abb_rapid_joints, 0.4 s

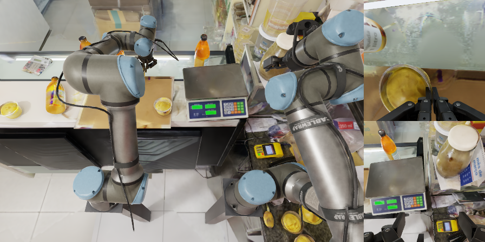R joints -74 -53 -111 -78 82 14, 371 -376 424, 50 -2 -87, -1 -100 2, 88. L joints -92 -124 -81 -67 102 -4, 684 199 86, 0 19 -98, 3 -98 -19, 6. Camera -170 -32 956, 51 1 -86, 2 -100 1
T_ROB_R: MoveAbsJ [-73.8,-53.4,-111.1,-77.9,82.3,14.1], vmax, fine, tool0;
T_ROB_R: g_MoveTo 87.6;
T_ROB_L: MoveAbsJ [-92.0,-124.4,-80.7,-67.1,101.7,-4.3], vmax, fine, tool0;
T_ROB_L: g_MoveTo 5.9;

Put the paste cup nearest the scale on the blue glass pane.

T_ROB_L: MoveAbsJ [-92.7,-137.9,-58.0,-76.5,101.7,-5.1], vmax, fine, tool0;
T_ROB_L: g_MoveTo 0.2;
